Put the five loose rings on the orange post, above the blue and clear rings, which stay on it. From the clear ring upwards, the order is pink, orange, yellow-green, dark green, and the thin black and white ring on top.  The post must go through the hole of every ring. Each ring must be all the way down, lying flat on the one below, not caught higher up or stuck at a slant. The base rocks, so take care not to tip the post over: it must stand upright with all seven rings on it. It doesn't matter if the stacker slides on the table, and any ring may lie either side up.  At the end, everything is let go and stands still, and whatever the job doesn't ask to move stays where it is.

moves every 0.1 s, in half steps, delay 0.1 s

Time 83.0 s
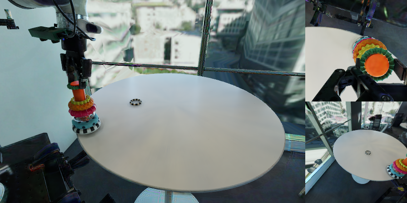C529 R433555381489598485419499558062e379434303

R501530496
R501528496
R501530496
R500530497
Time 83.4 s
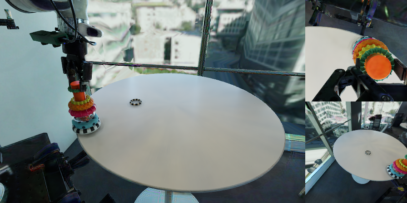C529 R433558381488598485419499558062e380434304

R500528497
R500528497
R501530496
R501528496
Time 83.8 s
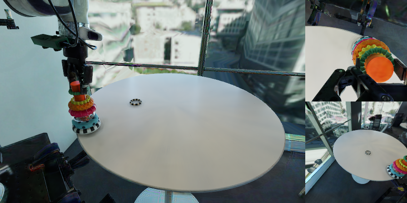C529 R433560381488598485419499558062e381434305

R501528496
R501528496
R501526496
R501526496
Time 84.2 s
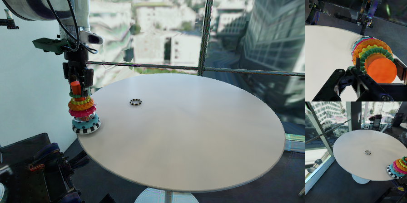C529 R433563381488598485419499558062e383434306

R501522496
R501516496
R501512496503500497515
R501510496503500497515
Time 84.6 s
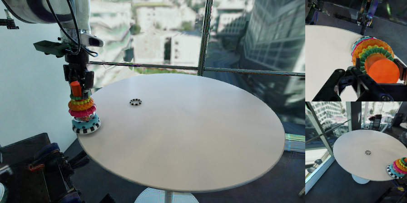C529 R433565381488598485419499558062e384434307

R501510496503500497515
R501510496503500497509
R500508494
R500506494
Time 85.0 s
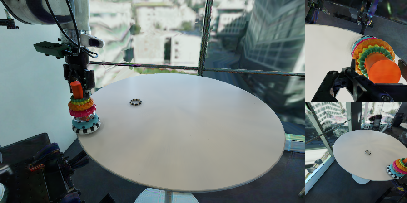C529 R433566381489598486419499558077e384434307

R500502497
hold
hold
hold
